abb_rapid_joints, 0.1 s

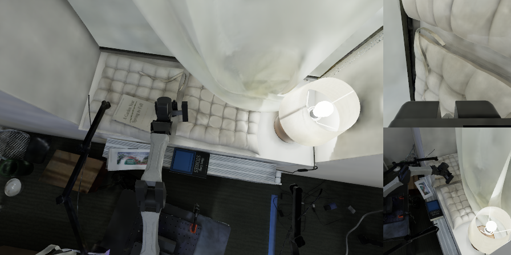R joints 14 156 137 -24 -5 85, 652 226 108, 69 26 -67, -63 -24 -74, 0. Camera 364 -45 1046, 22 8 -97, 33 -95 0
MoveAbsJ [14.3,155.7,137.0,-23.6,-4.8,85.4], vmax, fine, tool0;
g_MoveTo 0.0;

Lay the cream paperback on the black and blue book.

MoveAbsJ [14.8,156.8,137.6,-23.3,-4.9,85.7], vmax, fine, tool0;
